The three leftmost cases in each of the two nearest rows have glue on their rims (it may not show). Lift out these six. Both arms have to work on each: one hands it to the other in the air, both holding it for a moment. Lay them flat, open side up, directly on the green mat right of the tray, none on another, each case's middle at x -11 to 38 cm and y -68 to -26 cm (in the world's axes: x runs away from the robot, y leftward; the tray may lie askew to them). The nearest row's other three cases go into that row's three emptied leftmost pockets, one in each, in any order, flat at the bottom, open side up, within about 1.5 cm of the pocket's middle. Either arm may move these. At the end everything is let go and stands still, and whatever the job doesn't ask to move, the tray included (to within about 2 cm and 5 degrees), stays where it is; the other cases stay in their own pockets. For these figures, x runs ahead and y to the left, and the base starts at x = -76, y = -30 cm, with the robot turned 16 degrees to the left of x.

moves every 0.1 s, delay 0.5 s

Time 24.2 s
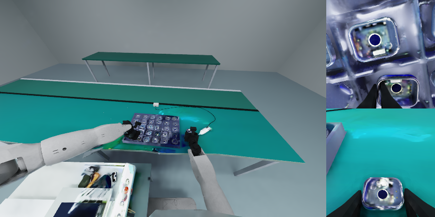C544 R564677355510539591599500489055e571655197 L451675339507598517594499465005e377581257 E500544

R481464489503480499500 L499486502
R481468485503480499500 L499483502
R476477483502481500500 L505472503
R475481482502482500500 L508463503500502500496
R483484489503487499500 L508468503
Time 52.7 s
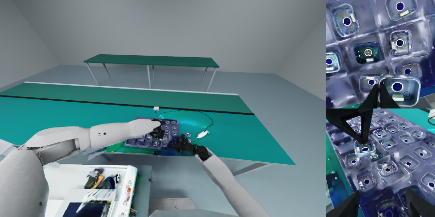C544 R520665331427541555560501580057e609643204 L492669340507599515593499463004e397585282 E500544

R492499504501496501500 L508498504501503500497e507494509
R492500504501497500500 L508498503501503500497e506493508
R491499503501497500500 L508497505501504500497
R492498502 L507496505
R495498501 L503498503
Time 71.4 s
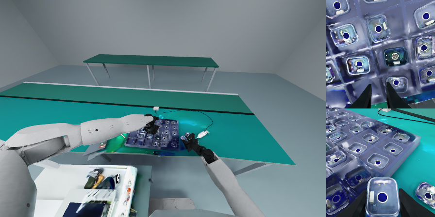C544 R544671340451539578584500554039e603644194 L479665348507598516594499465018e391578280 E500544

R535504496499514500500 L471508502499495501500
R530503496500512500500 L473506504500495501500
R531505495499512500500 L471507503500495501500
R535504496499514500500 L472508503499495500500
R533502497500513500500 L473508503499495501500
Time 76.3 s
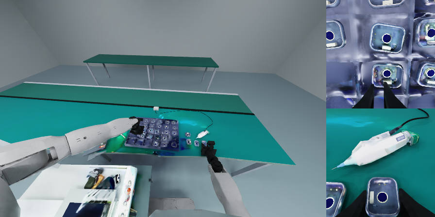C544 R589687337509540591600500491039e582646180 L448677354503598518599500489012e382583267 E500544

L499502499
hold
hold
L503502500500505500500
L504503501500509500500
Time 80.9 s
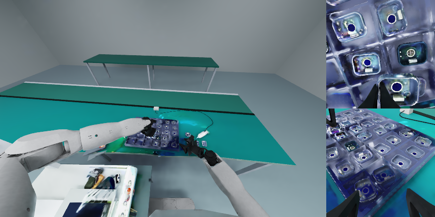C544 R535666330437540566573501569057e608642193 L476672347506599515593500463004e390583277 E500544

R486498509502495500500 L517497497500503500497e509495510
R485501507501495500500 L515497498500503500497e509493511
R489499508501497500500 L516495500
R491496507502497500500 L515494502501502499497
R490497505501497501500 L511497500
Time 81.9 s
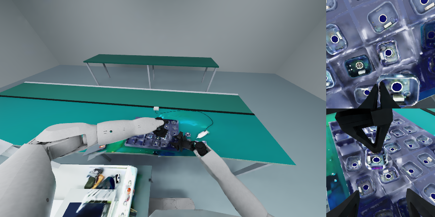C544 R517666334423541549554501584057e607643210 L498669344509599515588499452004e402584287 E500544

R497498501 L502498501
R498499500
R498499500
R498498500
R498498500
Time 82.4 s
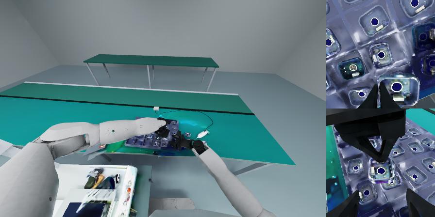C544 R514666335421541546551501586057e606644213 L501669343509598515587500451004e403584288 E500544

hold
hold
hold
hold
hold
R493502505
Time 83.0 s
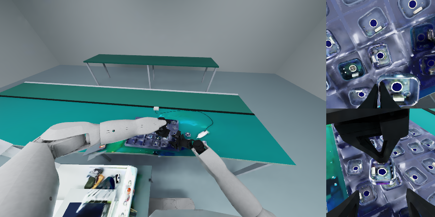C544 R514666335421541546551501586057e605644213 L501668343509598515587500450004e404584288 E500544

R488502508
R486501509
R489501508500501501500
R493502507
R494503505
R494502505
R494502505
R494502505
R496502503500501500475
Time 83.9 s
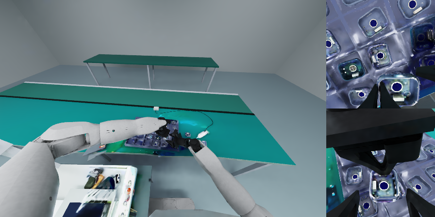C544 R509665338421540546551501586057e601645216 L501668343509598515587500450004e404584288 E500544

R498502503500501500475
R500502501500501500487
R500502500500500500494
R500502500500500500494
R500502500500500500494
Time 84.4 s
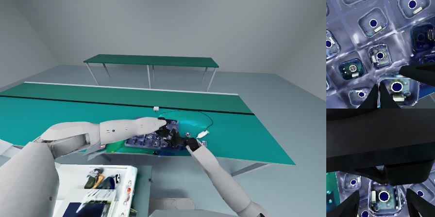C544 R505666340421539547551501586052e599646218 L501668343509598515587500450004e404584288 E500544

R500502500499500500504
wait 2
L501501500500500500515
L501500500500500500515
R510508499500503500500 L496496501500499500512
R520514499501505500500 L492492502500498500500
R531513498500509500500 L492491502
R538511495499511499500 L489492505
R541507494499511499500 L490493504501498501500e494490500
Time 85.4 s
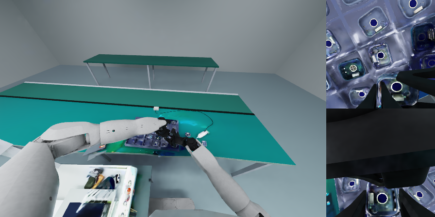C544 R505666341421540547552500586039e598646218 L501668343509599515587500450011e403584288 E500544

R525503494500507500500 L494496501e496491502
R525503495500508500500 L491498504501498500500
R532502496500510500500 L486502506501497500500
R538501496500511501500 L481505505500496500500
R524504495499507500500 L486504504500497501500
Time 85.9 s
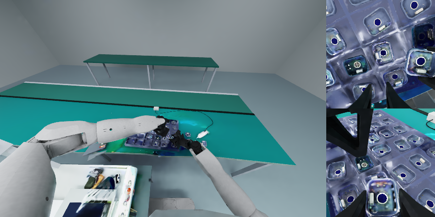C544 R517670341428539557562500578039e600646211 L499665344509599514588499452018e402582288 E500544

R524504494499507500500 L486504504500497501500
R531502496500510500500 L484505505501497500500
R540500498501512500500 L482506505501496500500
R525503496500507500500 L483506505500496501500
R522504494500507500500 L485506503500497501500
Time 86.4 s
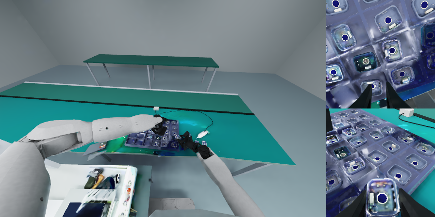C544 R533670340439540568574500567039e602645201 L494663345509598515589499455018e399579287 E500544

R529502496500510501500 L484506504500497500500
R538499497501512501500 L483506504500496500500
R525502496500507500500 L484506504500497501500e494507492
R522503495500507500500 L485505504500497501500e494507492
R529501496500510501500 L484507502500497501500
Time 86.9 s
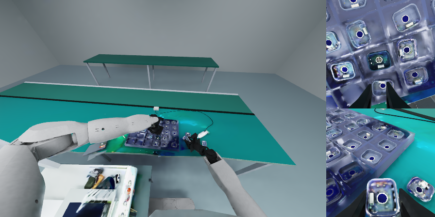C544 R547672339450541577584500555039e603644193 L488665347508598516591499459018e395579284 E500544

R538500497500512500500 L480509502500496501500
R525501497500508500500 L483507503500497501500
R523503496500507501500e491501490 L484507504500497501500
R530501497500510501500 L484507504500497500500
R537501496500512500500 L482508504500496500500
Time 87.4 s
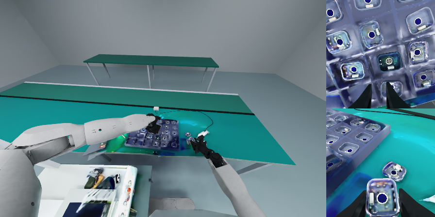C544 R562672338463540584591500541039e602643186 L483665349508598517593499463018e393579282 E500544

R523502496500507500500 L484507503500496501500
R524502496500507500500 L485507503500497501500
R532502497501510500500 L485507503500497501500
R539501497501512500500 L482508504500496501500
R524502497500508501500 L484507504500497501500e495506492
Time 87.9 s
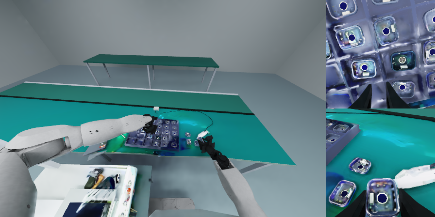C544 R578672338479540589597500524039e598643181 L476667350507598517594499467018e391580279 E500544

R522508497500508501500 L489511502e498510493
R528512497500510500500 L493517499500498500500
R530515497500511500500 L494520497
R522510498500508500500 L496516498
R509513499500504501500 L496512500
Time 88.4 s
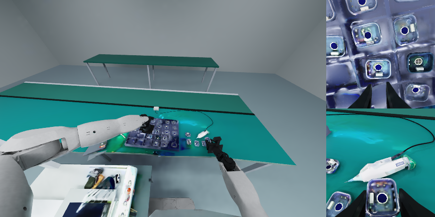C544 R593672337493539592600499508039e595643178 L470669352506598517596499472018e389580277 E500544

R503516500 L497511501
R503516500501502500500 L498510501500499501500
R503512500 L499509500
R501509501 L499509499
R500508501 L498508499
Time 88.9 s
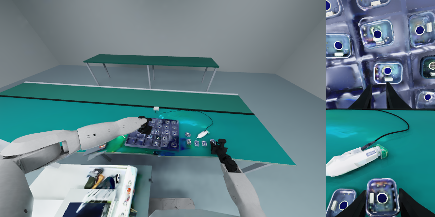C544 R604678335506540591600499494039e590644178 L466675352506598517597499474018e388583275 E500544

R500506501501501500500 L498508500
R501506501 L499507500500499500500
R500507501 L499507500
R500506501 L499507500
R500505500 L499505500
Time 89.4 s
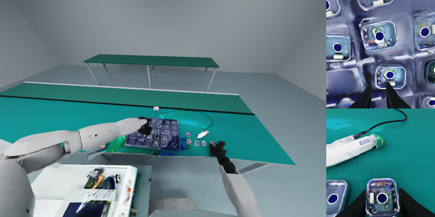C544 R606685335508540591600500491039e589644179 L466677353505598517597499474018e389584275 E500544

R500504499 L499504499
R500503499 L500503499
R500503499 L500503499
R500503499 L500504499
R500502499 L500503499
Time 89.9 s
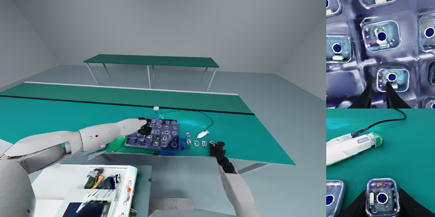C544 R606687336509539592600500490039e588645179 L465679353505598517597499475018e389584275 E500544

R500502499 L500502500
R500502500
hold
hold
R500502499
hold
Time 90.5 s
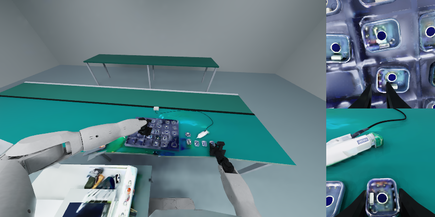C544 R606687336509539592600500490039e588645180 L465679353505598517597499475018e389585275 E500544

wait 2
L499502501500501500500
L499503501500503500500
L500506500
L500508499
L501507499
L501508498
L500509497
L500508498e502509497
L500508498e502510496
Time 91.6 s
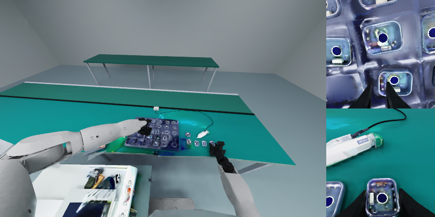C544 R606687336509539592600500490039e588645180 L465681354505598518596500473018e389585275 E500544

L500511497
L500510497
L500506497
L501502498
hold
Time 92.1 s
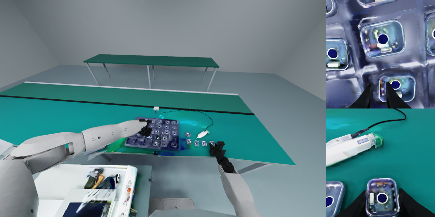C544 R606687336509539592600500490039e588645180 L465683354506598518596500473018e390587275 E500544

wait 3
R500500500500501500514 L499501499499500500483
R500500500500501500513 L499501499499500500483
R498484501500498500509 L499500499500500500495
R497466503501495500500 L499500498
R497461503502494499500 L498500498
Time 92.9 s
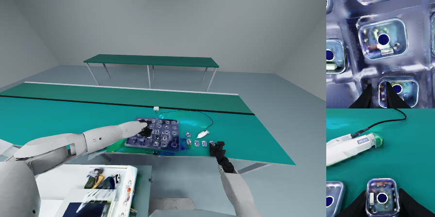C544 R606687336509539592600500490039e588645180 L465685354505598518596500473018e391589274 E500544

R490466502502492499500 L500497499
R478473501501489499500 L499495501
R471476500501487500500 L498493502
R481483500501492500500 L498496501
R481488501501493499507 L498494502
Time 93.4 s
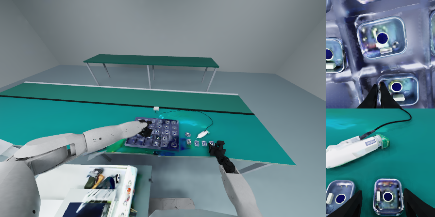C544 R604682335505541591600501494051e590644178 L465685353505598517596499473005e391589274 E500544

R471492500501490499507 L498491503
R462493499501487500500 L499489503
R478492501502492500500 L499491503
R480491502502493499500 L501488501500501500496
R470491502501490499500 L503484499500502500496
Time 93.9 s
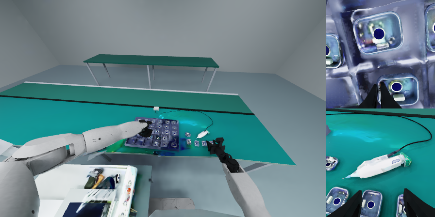C544 R594671335490540591599500511052e597642177 L466685352506598516596499473005e390588274 E500544

R461491501501487500500 L506480500500503500496
R477491503502492500500 L503485502
R480490504502492499500 L507488501501502500496
R472491502502489499500 L510489498501502500496
R463489502502487500500 L515488495500503500496
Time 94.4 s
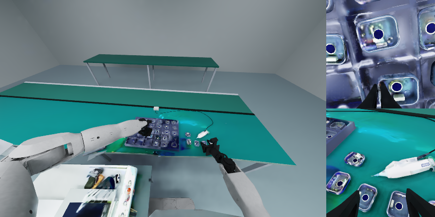C544 R580671333475541588596501527057e601641177 L466680352506599516596499472005e390587274 E500544

R477490503502493500500 L510491497e502492507
R478491503502493500500 L514493498500503500496e504493509
R470492501502489500500 L521492499501504500496
R463492500501487500500 L528492497501504499496
R479491505502493499500 L521495496500503499496
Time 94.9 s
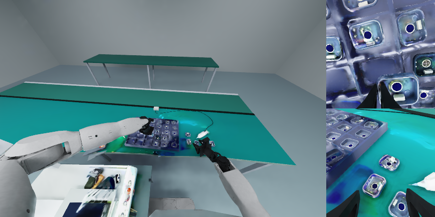C544 R563670331458542581589501545057e605640180 L470674351506598516595499468005e389584275 E500544

R480491505502493499500 L519497496500503500496
R471493502501489500500 L521497496501503500496
R463493500501487500500 L526496495501504500496
R479491505502493500500 L521497496500503499496
R480492507502493500500 L521497496500503499496
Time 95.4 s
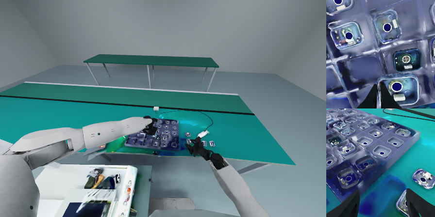C544 R548667330444540573580502560057e607641186 L478671349507599515593499463005e392583279 E500544

R472494505502490500500 L520496496500503500496
R465495504501488499500 L522496495500504500496e512497512
R478492507502492500500 L520497496500503500496e510496511
R484492512502495500500 L518495498501503499496
R485496513502496500500 L515495500
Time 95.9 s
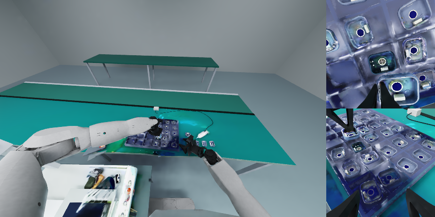C544 R534665330433540563569502572057e608642194 L488670347508598515591499458005e396584282 E500544

R484499511502495500500 L512497500501502500496
R486496509502496501500 L511497499
R490495509502498501500e492504511 L510497499
R492495508502498500500 L507498500
R491496507 L507499500500501500496
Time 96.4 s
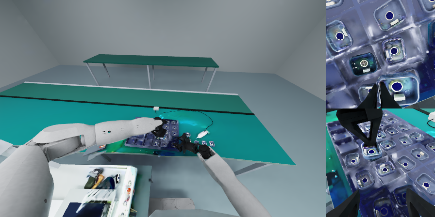C544 R522664331425541553558501582057e608643203 L495669344508599514589499454005e400584286 E500544

R492496507501498501500 L506499500
R493495507501498501500 L506498500
R493496506 L506498500501501500496e503495505
R495495505 L504498501e502495504
R497496504 L503497502
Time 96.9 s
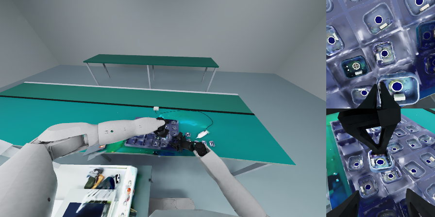C544 R516666333423541548553501585057e605644209 L499669343509599515588500452005e402584287 E500544

R499497503 L502497502
R499496503 L501498502
R499496502 L501499502
R499496502
R499497502
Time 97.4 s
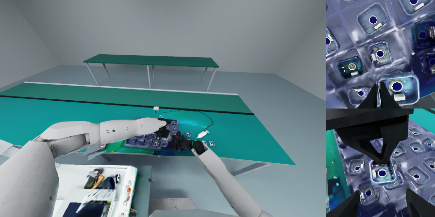C544 R514666334421541546551501586057e604645211 L501669342508599515587500451005e404583289 E500544

R500498502
hold
hold
hold
R494502504501498500500
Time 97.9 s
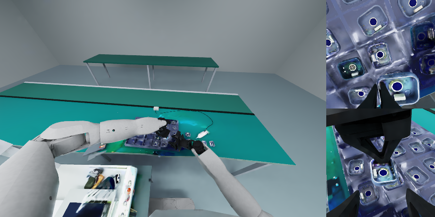C544 R514666335421541546551501586057e604645212 L501668343508599515587500451005e404583289 E500544

R489503508
R487503509500498500500
R489502508
R491502506
R493503505500499500500
R493503504
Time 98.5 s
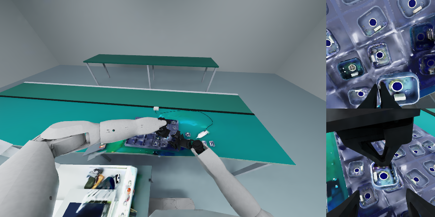C544 R512665336421540546550500587057e603645213 L501668343508599515587500451005e404583289 E500544

R494503504
R494502504500499500500
R495501502500499500476
R497501502500499500476
R499501501500499500487
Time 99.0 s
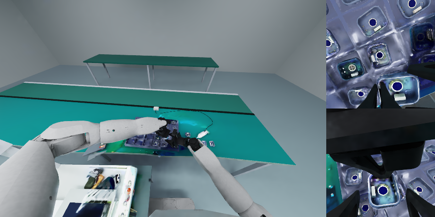C544 R507666339420540544549500587057e600646218 L501668343508599515587500451005e404583289 E500544

R498501499500499500493
R499501499500500500493
R499501499500500501493
R499502499
hold
